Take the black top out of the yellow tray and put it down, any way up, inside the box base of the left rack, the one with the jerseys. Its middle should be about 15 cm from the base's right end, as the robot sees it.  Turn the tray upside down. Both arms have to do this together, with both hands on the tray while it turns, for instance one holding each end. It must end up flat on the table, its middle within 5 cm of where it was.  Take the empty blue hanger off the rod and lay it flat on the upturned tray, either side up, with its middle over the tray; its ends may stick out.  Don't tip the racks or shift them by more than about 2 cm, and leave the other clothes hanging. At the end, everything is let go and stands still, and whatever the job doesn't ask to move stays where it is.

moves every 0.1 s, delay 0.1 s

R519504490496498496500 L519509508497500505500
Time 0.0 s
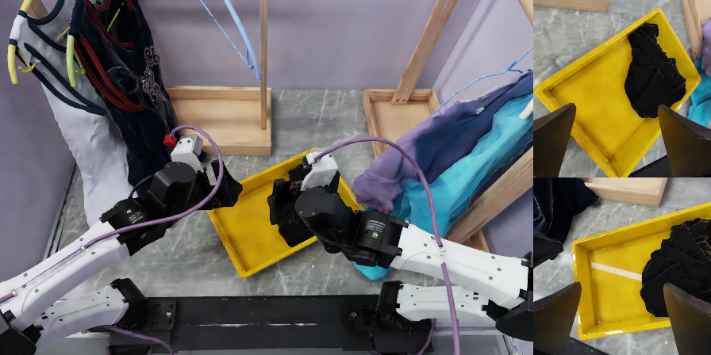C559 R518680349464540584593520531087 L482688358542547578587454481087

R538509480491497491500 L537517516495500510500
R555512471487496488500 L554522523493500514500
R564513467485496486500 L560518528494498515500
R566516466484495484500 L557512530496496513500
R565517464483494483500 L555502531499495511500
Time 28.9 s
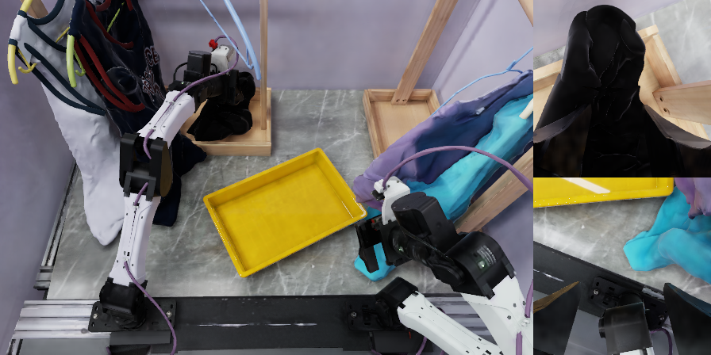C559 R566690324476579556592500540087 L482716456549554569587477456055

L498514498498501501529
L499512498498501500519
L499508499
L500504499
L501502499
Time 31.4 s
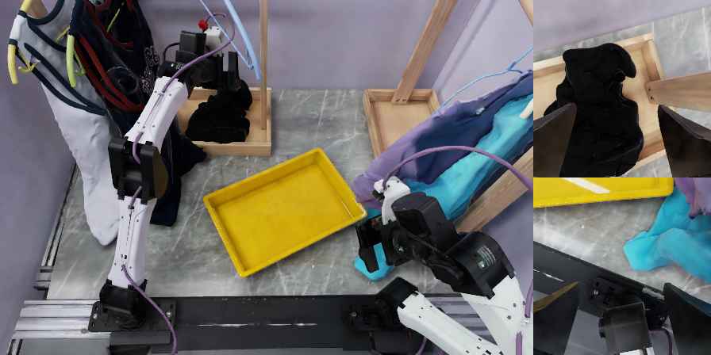C559 R566690324476579556592500540087 L477697451539558572592479467086

L500509501
L500509501
L500509501
L500509501
R490505522501489497495 L499512483499507507500
R480511543502477495495 L498515465499514514500
R470516563502466493491 L497515447499520521500
R461518573503456493494 L498492442505525522500
R456514576506450496491 L500473443509527521500
R456511576509449498494 L499472443510527521500
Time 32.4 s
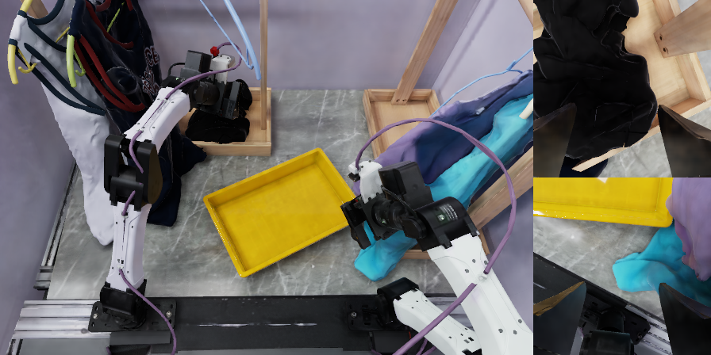C559 R561697340472585545580495559076 L476711435538572559588491454086

R457506576511450499491 L498484442507525520494
R457500578513451500495 L496500439503523519494
R457497578513451501491 L495510439499520518489
R459500576512452500494 L495513438498517516493
R461505573509453499491 L495512438497515514488
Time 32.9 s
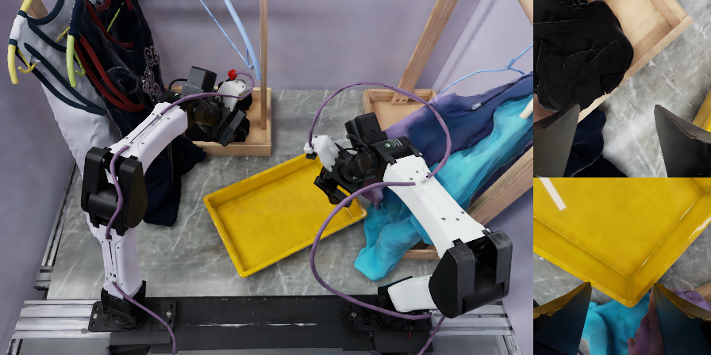C559 R547705368458587525538492592064 L477710413538578550572509431076

R463508568508453498495 L495511437497515513492
R468513561505453498494 L495510438497514513488
R473518553503453497500 L494511438497514513493
R482523540501457497500 L494512442496512512488
R491526528499461497500 L493512447496511511492
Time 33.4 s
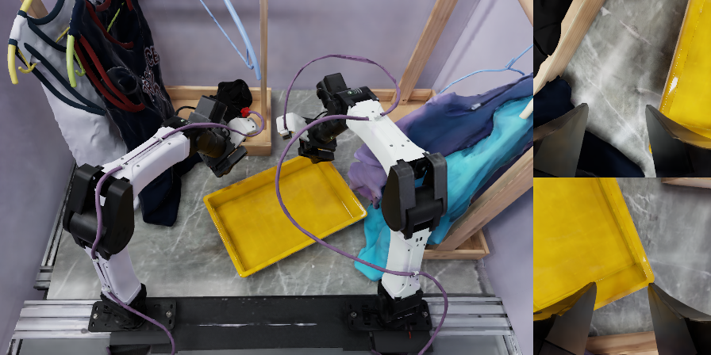C559 R535711400454588510487482597055 L477716390534586539557514419060

R497521513497468497500 L492509460497508509495
R499513505496475499500 L491508468497507508500
R498505495496483500500 L491504479498504505500
R498500489495489501500 L492501486499503504500
R499498486495493502500 L492500489499502503500
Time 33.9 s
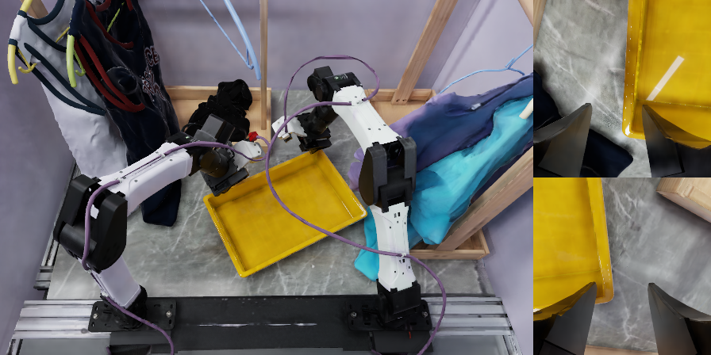C559 R534720410458591498457482588055 L477719378530589533548515414053

R498497488495496502500 L493499491
R498499489495497502500 L493499491
R498498490495498503500 L493499491
R497499492496498503500 L494499491
R497500494497499502500 L496499494
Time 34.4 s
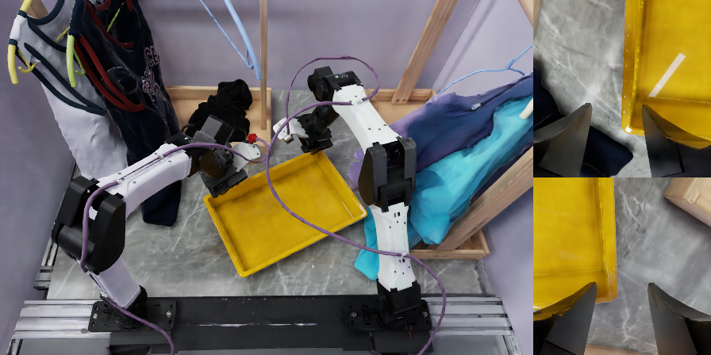C559 R534719408458591495453483587055 L476719377529590532547516413053

R498501497 L498501497
L500502499
L500502500
hold
hold
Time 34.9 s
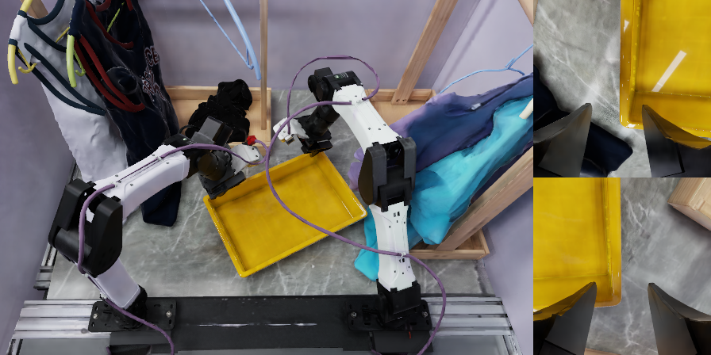C559 R534719407457590492453485587055 L475718376529590532546516413053

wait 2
R499514502497500498500 L501516500496499497500
R499529502494499497500 L501531499492498495500
R500530501494499496500 L501531499492498495500
R501538498491499495500 L503538502489498493500
R502538498490498494500 L504540505489497491500
R502526500493498495500 L505532506491497491500
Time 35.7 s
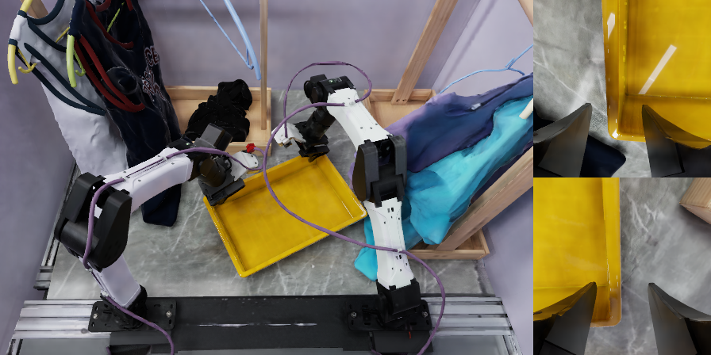C559 R533729408458590486453492588055 L475727374530592524546508412053

R502518497495498495500 L505522504494498493500
R504507492497499496500 L506509504497499494500
R503497494499499497500 L507502505499499494500
R503496496500499497500 L505502504499498495500
R503496496500499497460 L504502504499498496460
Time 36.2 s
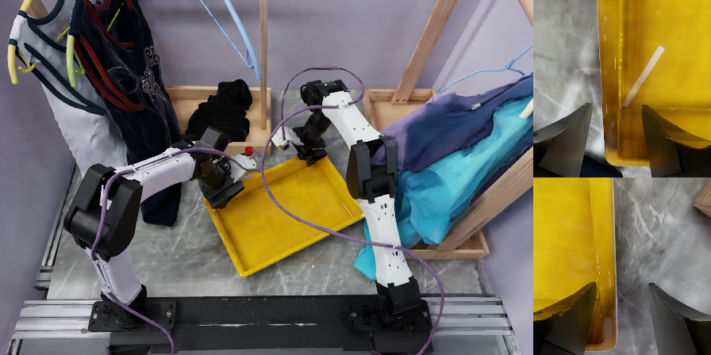C559 R533735409460590481452497588055 L475734374533592519547502412053

R502496496500499497460 L503502504499498496460
R501496497501499498460 L502503503499498497460
R499496500502499499483 L502503501498498497484
R499496502503499500487 L502503500499500499487
R499496502503499500487 L501503501500500500487
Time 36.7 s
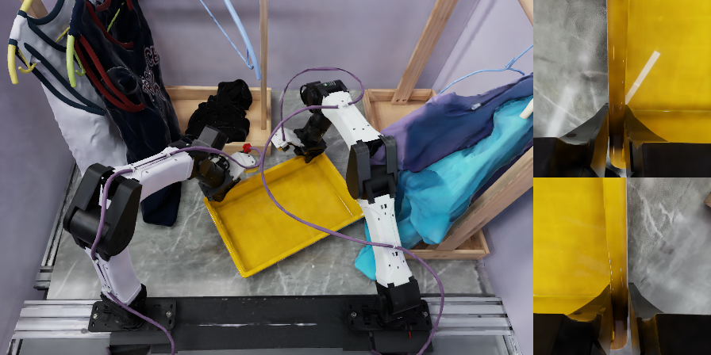C559 R534736407462590479452500588014 L476733375536591519549499413013

R498496502503498500487 L501503501500501500487
R499482502505498502490 L501489501503501502490
R500468501508498503490 L502474500506501504490
R501452498513500506490 L502459500511502507490
R502439496518501509490 L501444501517503510490
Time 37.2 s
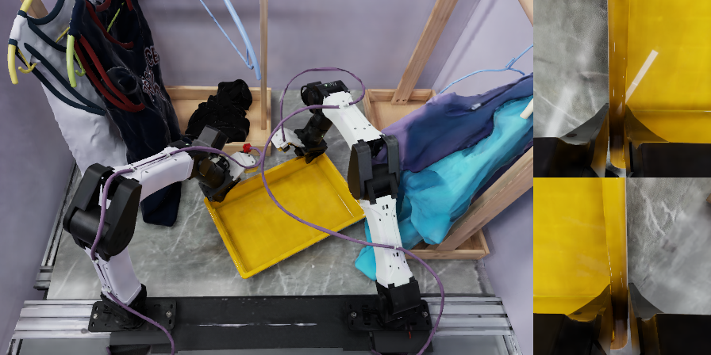C559 R535734406463591481453500588013 L476733374536591519548499413013

R503432494521504512490 L499434504522505511490
R501432495523506514490 L496431509525506512490
R499441496523508515490 L493435514526508512490
R498448495522509515490 L492438516526509511490
R498454493521510515490 L491441517527511510490
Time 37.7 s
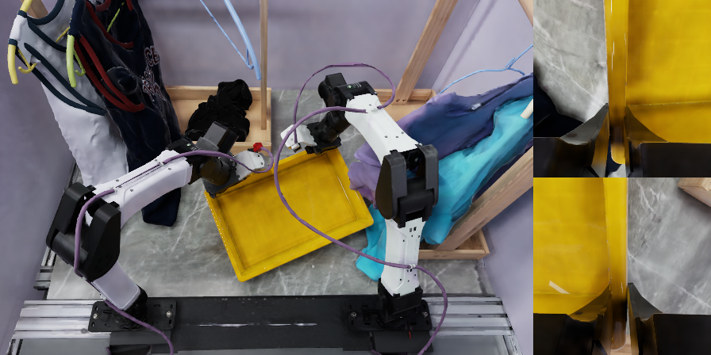C559 R539715401458591502458479588012 L478718373530590532540519410012

R496454493522511515490 L492440518528512509490
R496455493524512514490 L493440520529513508490
R497454494525512513490 L494441521530514507490
R496456495526513512490 L495443521531514506490
R495459494527512511490 L496446519531514505490
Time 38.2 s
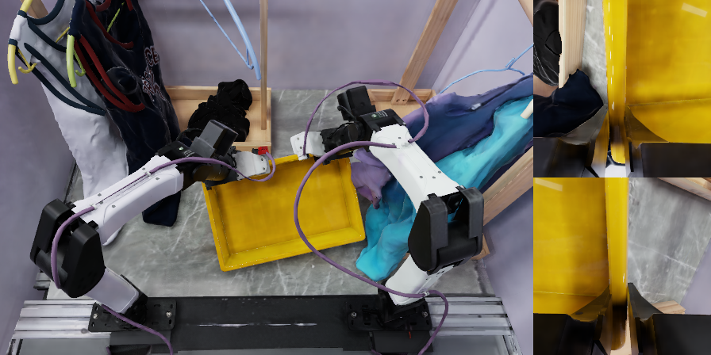C559 R544700392453582534477452585012 L478704377530582550520546413012

R495463494527512510490 L496450517531514504490
R495464495528511509490 L498451517532514503490
R495463498529510507490 L499452517533513502490
R496463500530510506490 L500453518534512502490
R497465502530509504490 L501456517534510501490
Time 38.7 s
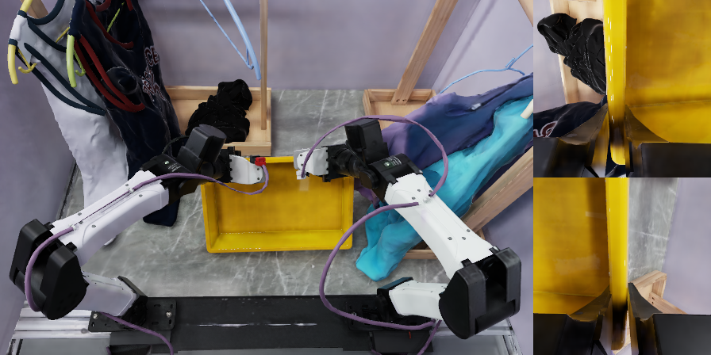C559 R545692383458566562494430571012 L479695380538567564503568427013

R497466504531508503490 L502458515534509500490
R497467505532506502490 L502460512533506499490
R497468506532505502490 L502462508533505499490
R498467507533502501490 L503463505533502499490
R498465508533501500490 L501463502533499498490
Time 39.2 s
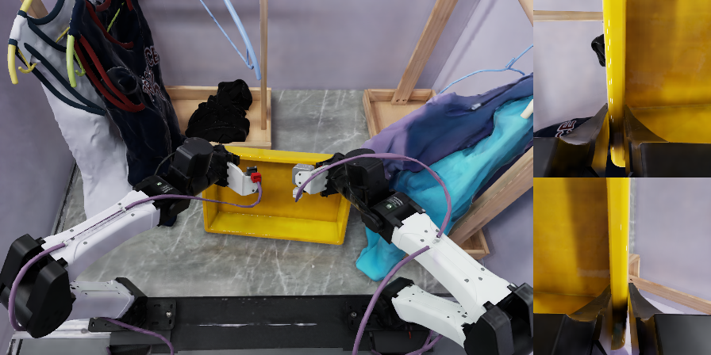C559 R547688378464548580500414551013 L480689383547547575496586449012

R498465508533499499490 L501465500532498498490
R497465508534498498490 L500467498532497498490
R498470506534498497490 L500473497532497499490
R498477504533498497490 L500480495531497500490
R498484502530498497490 L500487494528497501490
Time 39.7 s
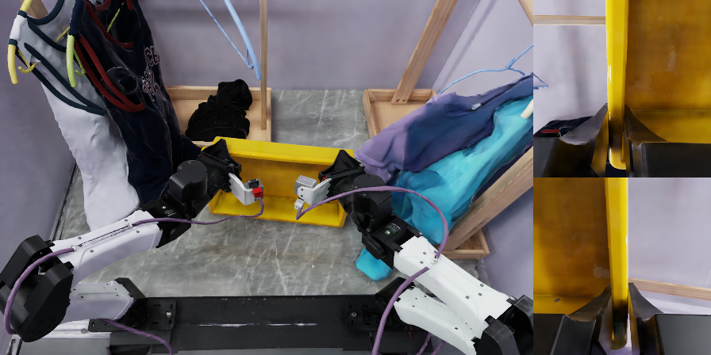C559 R548683377465517592502402519013 L482683383549516586500598482013

R498490501527499496490 L501492494526498501490
R497493501522498496490 L499497494521497502490
R497497501519498497490 L499501494517497502490
R497501500517498497490 L499505493515497503490
R497501500512498498490 L499505494510498503490
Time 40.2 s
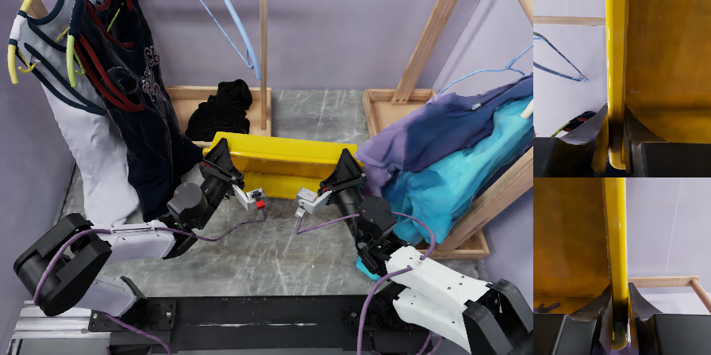C559 R550680376465491593500400490013 L483680382548489587503599511013

R497501501508498498490 L499505495505498504490
R497502502503498498490 L500505496501499505490
R497504502 L500505496500499505490
R496504503 L500505497499499504490
R496504503 L500505497499499504490
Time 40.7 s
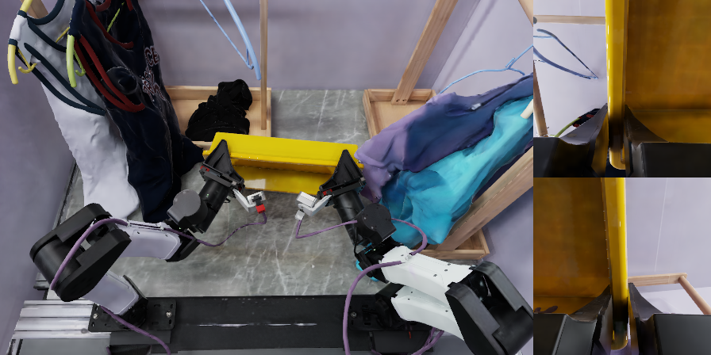C559 R549680376465484592499402483012 L483681381548482586503598518012

R497504503 L500505498499499504490
R497504502 L501504498499499504490
R497504501 L502504498499500503490
R497504501 L502504499499500503490
R499504501 L502504499
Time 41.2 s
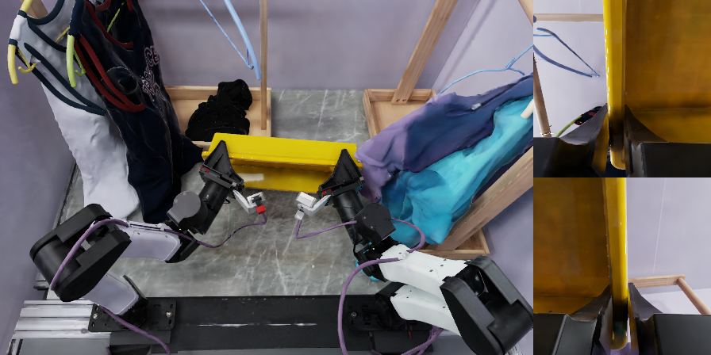C559 R549680377464483592498402481012 L482681381546483587502598519012

R499504501 L502504500
R499503501 L502504500
R499503501 L502503500
R499503501 L502503500
R499503500 L502503500
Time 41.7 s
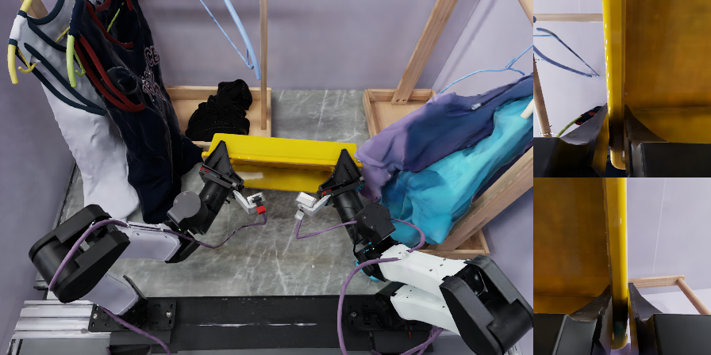C559 R549680377464483592498402481012 L482681380546483587501598519012

R499503500 L502503500
R499503500 L502503500
R499503501 L502503500
R499503501 L502503500
R499503500490500500524 L502503500
R499503499482500501524 L502503500
R499502498474500502533 L502503500
R502493499473502506514 L500503501
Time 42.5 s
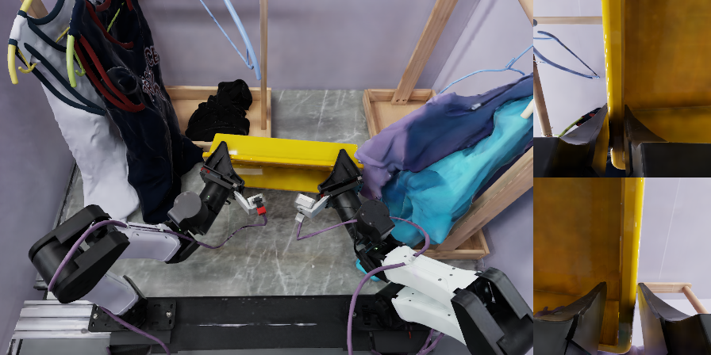C559 R548683376461494592493401491036 L483681380547484587500598519012

R504493501470504507521 L498502502
R505500501468505507513 L498502502
R507503501467505507521 L498502502
R508501501469506507513 L498502502
R509498503469506507520 L498502502
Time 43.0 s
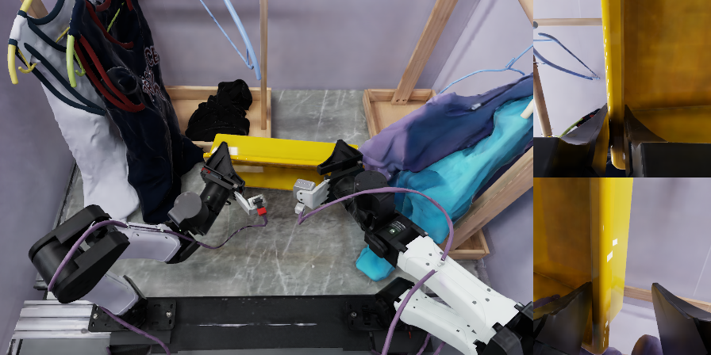C559 R546680376460527588493404526067 L483681380547484586500598519012

R508496504470507508512 L498502502
R507494505472507508512 L499502502
R506493506473507508505 L499502501
R505496505473507508500 L500502501
R505498505473507508500 L500502501
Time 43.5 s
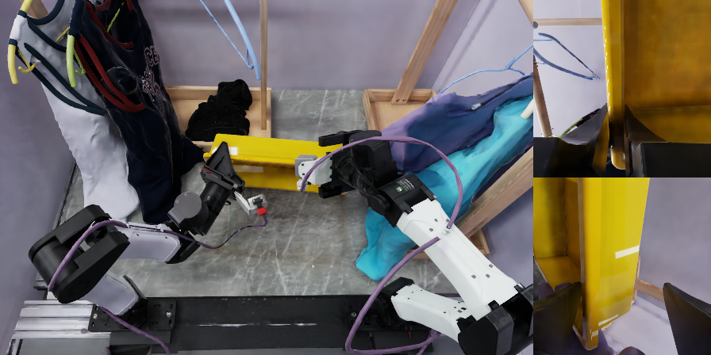C559 R547681378462559572494421562086 L483681380547484586500598519012

R504500503474506507500 L500502501
R503501503474506507500
R502501502474506506500 L500502501
R502501503474506506500
R502503502476506505500
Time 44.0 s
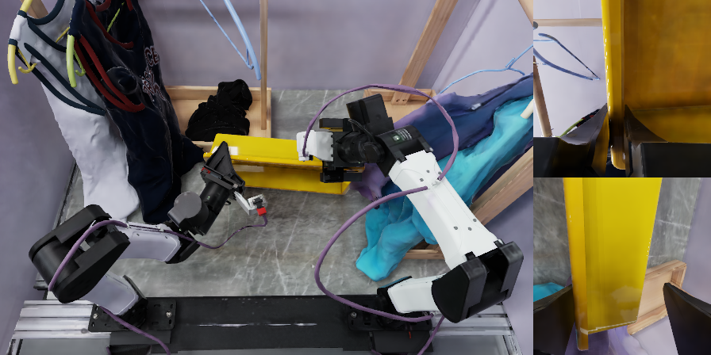C559 R548685379462580546498450586086 L484681380548484586500598519012

R503504501479506505500
R503503501484506504500
R502498501490506504500
R501496502497506503500
R501495503501506503500
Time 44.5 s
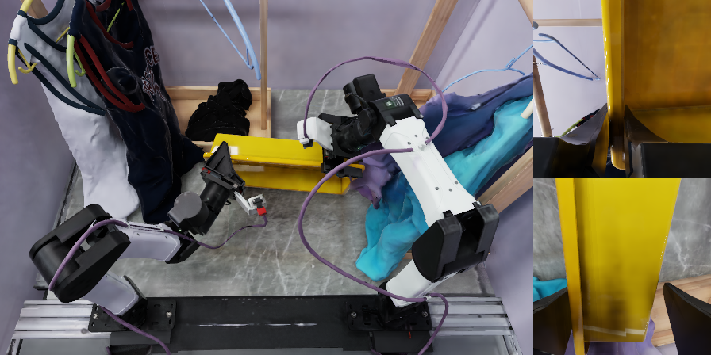C559 R548689379461589523499475597086 L484681380548483586500598519012

R501496504504506502500
R501498504504506502500
R502497505505506502500
R502491509507506503500
R501486512508506503500
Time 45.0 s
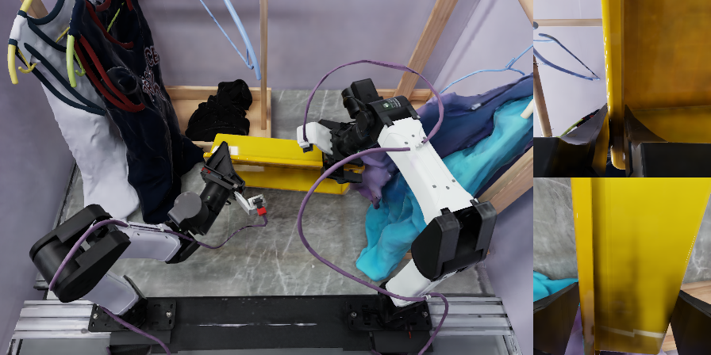C559 R549693376462591517499481598086 L484681380548483586500598519012

R500485512509506503500
R500485512509506503500
R500485512509506503500
R501487511508505502500
R501491509506503501500
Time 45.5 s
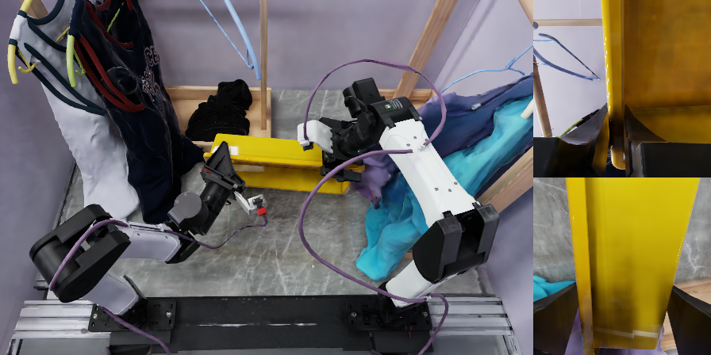C559 R548691377460589521502477597086 L484681380548483586500598519012

R502497506503502500500
R502501505
R503502503
R503502501
R502502500
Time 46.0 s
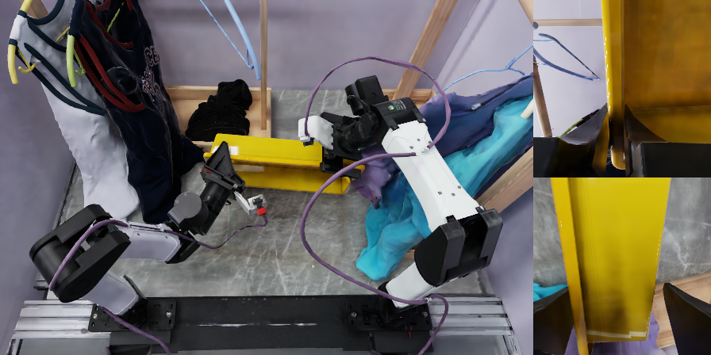C559 R548689379459588526505473596086 L484681380548483586500598519012

R501502500
R500502499
R500502499
R500502499
R500502499
R500502499
R500502499
R500502499
R500502499
R500502499
R500502499499500500460
R500502499499500500460
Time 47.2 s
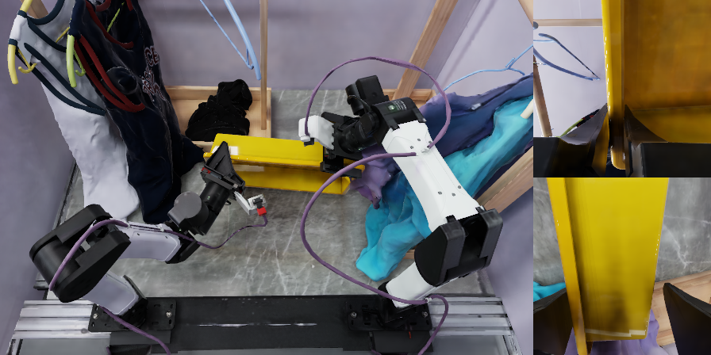C559 R548689379460588527505473596086 L484681380548483586500598519012

R500502499499500500460
R500501501500500500460
R499501501500500500460
R500500501500500500460
L499499499491500500523
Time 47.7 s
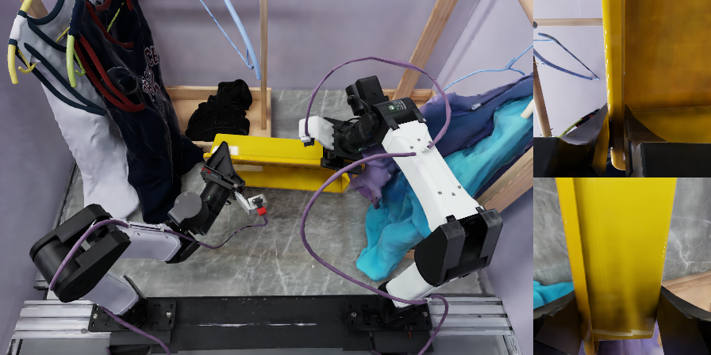C559 R549689378460588526505474596064 L484681380548483586500598519012

L499499498483500501524
L500498497475500501533
L499488497474500498513
L500483498474499495520
L501477498475499493513
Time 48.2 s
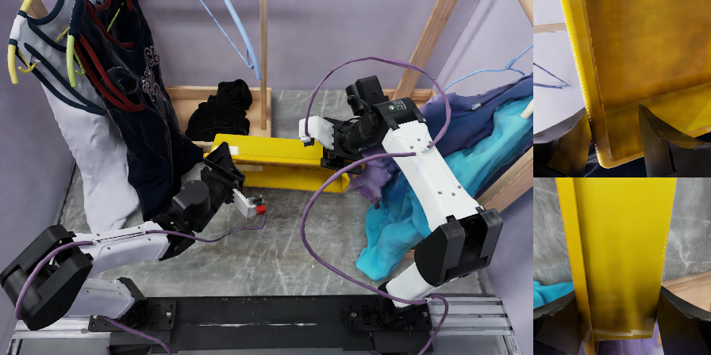C559 R549689378460588526505474596064 L483687380547513587490599491048

L501473499476499492521
L502468500477498490513
L502466502478499489521
L503465504479498489513
L506469507478499489512
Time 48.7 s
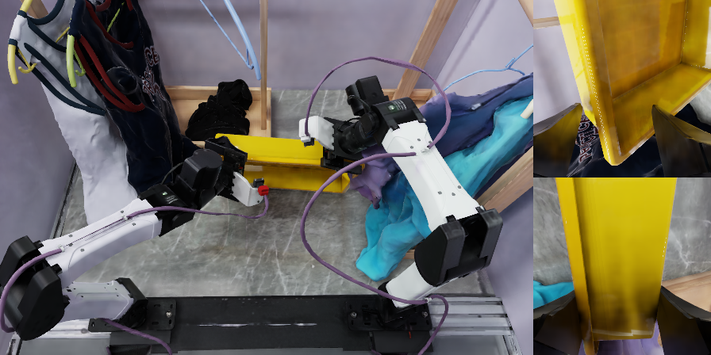C559 R549689378460588526505474596064 L482687380542547577487588453078

L508473508478499490500
L509475508479500490500
L510477507479500489500
L511479506480500489500
L512480506480500489500
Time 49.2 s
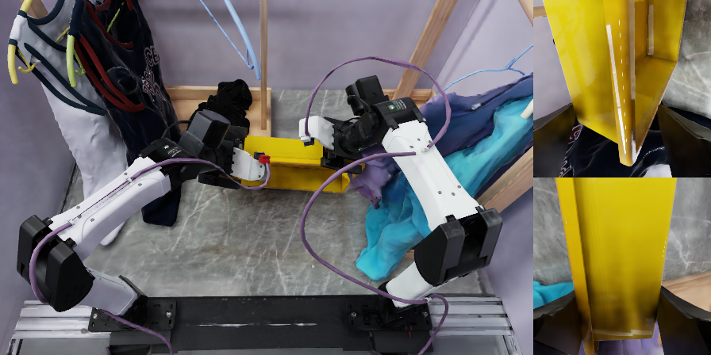C559 R549689378460588526505474596064 L480688381537572558488566426086

L513482506480500489500
L514483506480500489500
L514485506482500490500
L514485506486500490500
L514485506490501489500
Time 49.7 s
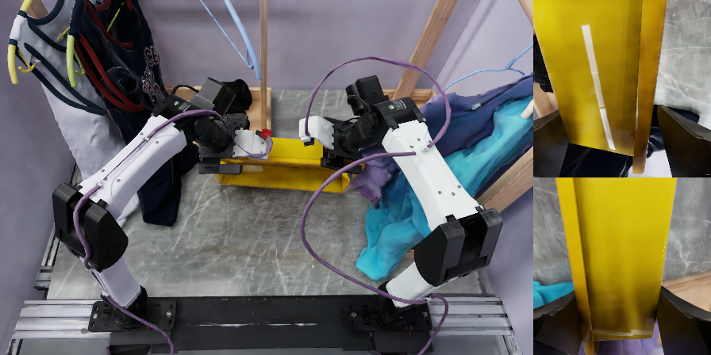C559 R549689378460588526505474596064 L480692382534590527491531405086

L514481507497501489500
L514480508503501488500
L515482506506501489500
L515484505507501489500
L514487504507501490500
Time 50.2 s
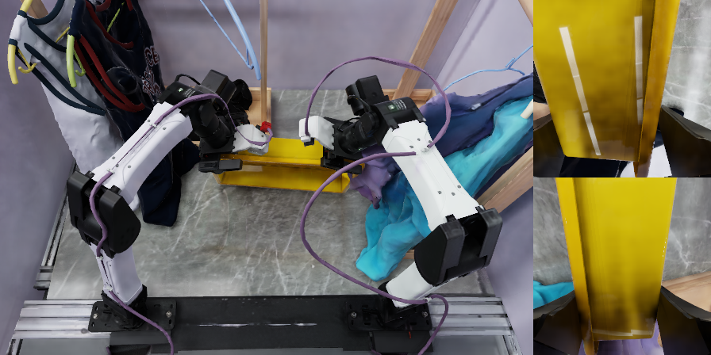C559 R549689378460588526505474596064 L480693381534593516493520402086

L514486504507501490500
L514483504507501490500
L514479505508501489500
L513479505508501489500
L513479504507501489500
L513480503507501490500
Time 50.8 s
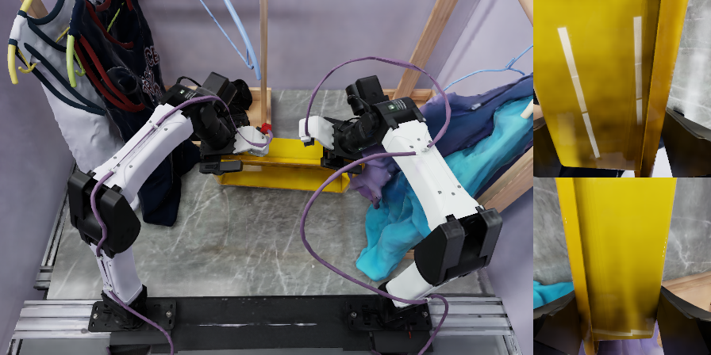C559 R549689378460588526505474596064 L480695382534593516493519402086

L513480503507501490500
L513480505507501491500
L511482506507501492500
L508488509506501495500
L505495511505500498500
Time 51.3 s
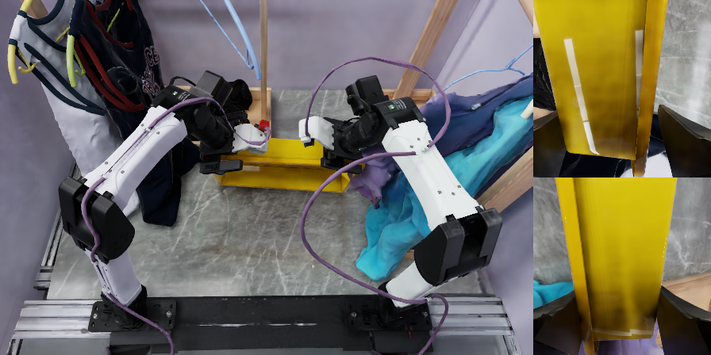C559 R549689378460588526504474596064 L482691380542589518494522403086

L502500511504500501500
L500501509503500502500
L499502507
L499503506
L498503505
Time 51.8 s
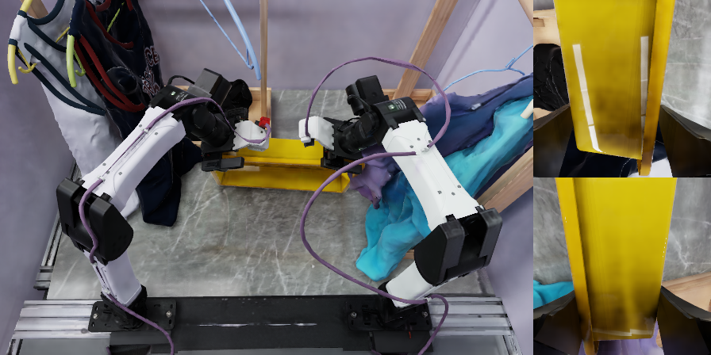C559 R549689378460588526504474596064 L483689381545587520494525403086

L499503504
L499502503
L500500502
hold
hold
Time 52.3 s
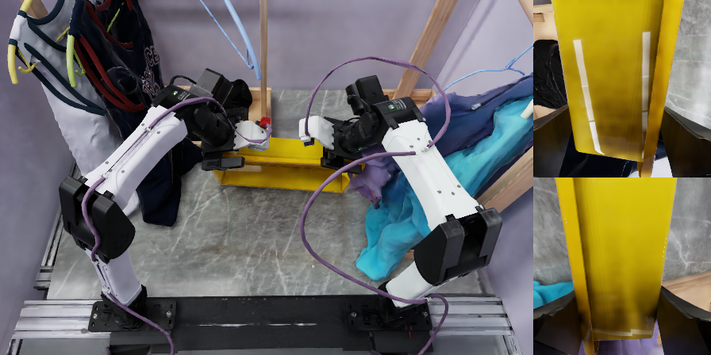C559 R549689379460588526505474596064 L483690382542588521495526403086

hold
hold
hold
hold
hold
R499500500500500500508 L500500499499500500495
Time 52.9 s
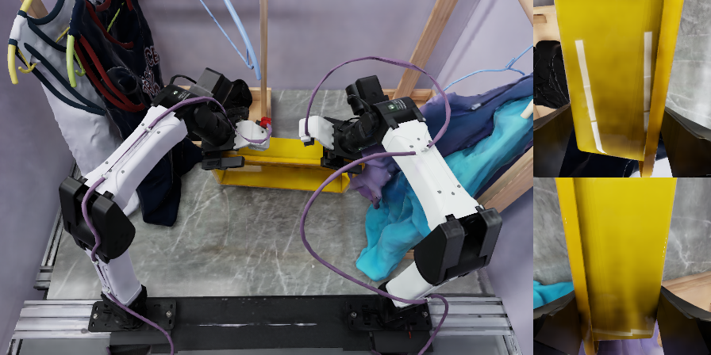C559 R549689379460588526505474596064 L483690383543588521494526404086

L500500499499500500495
L500500499499500500495
L499501498499500500495
L499501498499500500495
L499501498499500500495
